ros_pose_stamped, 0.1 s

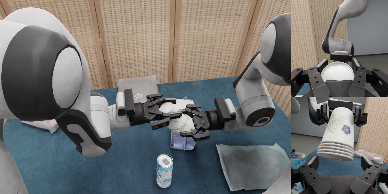R 420 -113 181, -2 100 0, 99 2 15, 85. L 409 -89 273, 4 -99 9, -100 -5 -8, 51. Camera -90 30 771, 75 -3 -66, -7 -100 -3
right_pose: {position: {x: 0.4199, y: -0.1132, z: 0.1807}, orientation: {x: -0.456, y: -0.538, z: -0.533, w: 0.467}}
right_gripper: {position: 0.0850}
left_pose: {position: {x: 0.4086, y: -0.0887, z: 0.2735}, orientation: {x: 0.466, y: -0.485, z: 0.553, w: 0.491}}
left_gripper: {position: 0.0510}

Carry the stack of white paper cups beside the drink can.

right_pose: {position: {x: 0.4141, y: -0.1115, z: 0.1835}, orientation: {x: -0.472, y: -0.546, z: -0.519, w: 0.458}}
left_pose: {position: {x: 0.4089, y: -0.0905, z: 0.2750}, orientation: {x: 0.459, y: -0.474, z: 0.573, w: 0.486}}
left_gripper: {position: 0.0509}
